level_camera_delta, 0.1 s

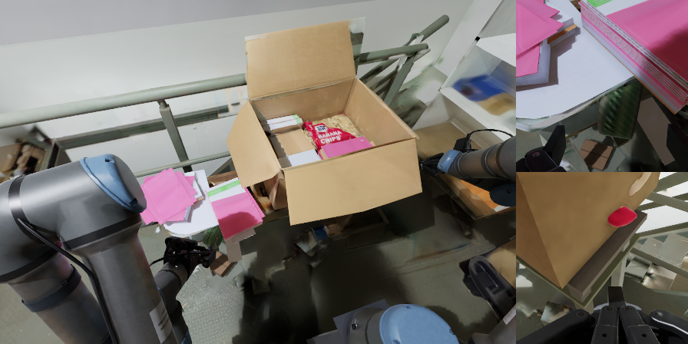R 635 742 597, -62 61 49, 62 1 78, 0. L -201 794 295, 13 67 73, 98 0 -18, 88. Camera 842, 0 80 60, 100 0 0

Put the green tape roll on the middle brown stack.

R500500500500500500501 L508500496500502500500
